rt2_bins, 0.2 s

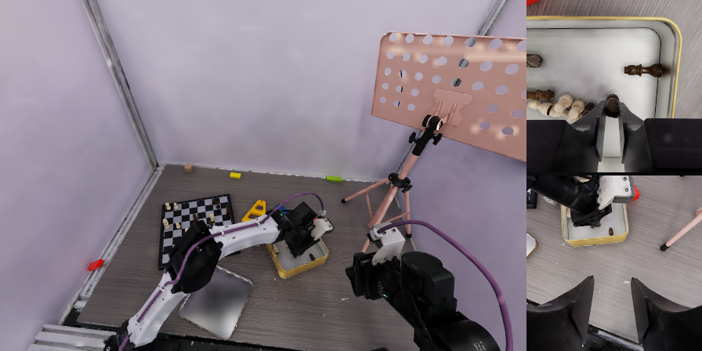R 183 -239 266, 80 29 -52, 34 -94 0, 45. L 338 -136 46, 25 -50 -83, -89 -45 0, 15. Camera -89 -22 828, 71 5 -71, 9 -100 3

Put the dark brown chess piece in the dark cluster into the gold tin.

0 128 128 128 128 128 128 121 128 128 129 127 130 126 166
